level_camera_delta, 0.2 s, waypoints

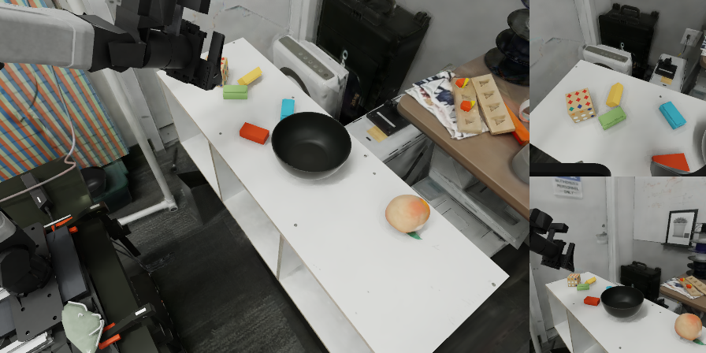R -127 434 543, 40 56 73, 87 3 -50, 74. Camera 897, 0 83 56, 100 0 0

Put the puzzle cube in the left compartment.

R494522531502488499500
